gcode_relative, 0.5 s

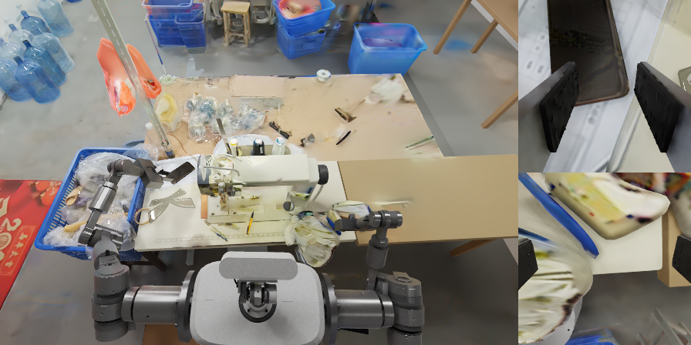R 392 -422 80, 25 2 -97, 2 -100 -2, 94. L 672 498 65, 36 -47 -81, -82 -58 -3, 38. Camera -85 3 1316, 54 0 -84, 2 -100 1

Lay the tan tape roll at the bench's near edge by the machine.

T2 G91 G1 X-31.7 Y-3.1 Z6.0 A7.9 B-0.6 C-10.3 S37.0
